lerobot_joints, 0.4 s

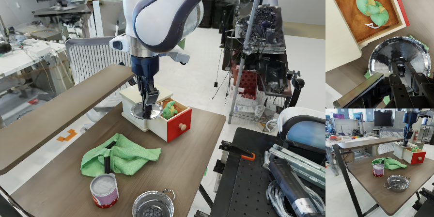R joints -7 21 3 -119 -6 142 -47, 593 -38 163, 2 -3 -100, -74 67 -4, 17. Camera 290 433 528, 39 -73 -56, -88 -47 0
{"j1.pos": -6.6, "j2.pos": 20.5, "j3.pos": 3.3, "j4.pos": -119.3, "j5.pos": -5.6, "j6.pos": 141.9, "j7.pos": -46.5, "grip.pos": 19}

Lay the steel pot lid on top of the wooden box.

{"j1.pos": -13.4, "j2.pos": 27.4, "j3.pos": 5.2, "j4.pos": -106.2, "j5.pos": -3.7, "j6.pos": 134.1, "j7.pos": -67.0, "grip.pos": 0}
